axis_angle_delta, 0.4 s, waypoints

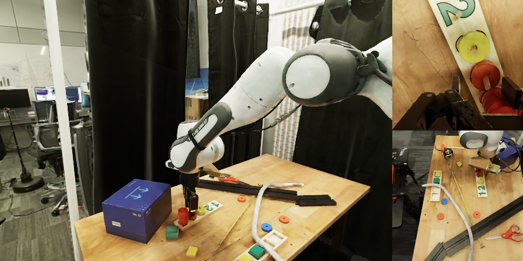R 687 -5 43, 1 0 -100, -89 46 -1, 52. Camera 143 480 537, 70 -67 -24, -70 -71 -2

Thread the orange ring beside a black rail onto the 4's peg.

position: -1.4 -4.3 5.0; rotation: 0.03 0.05 -1.00 6.3; gripper: 4.6
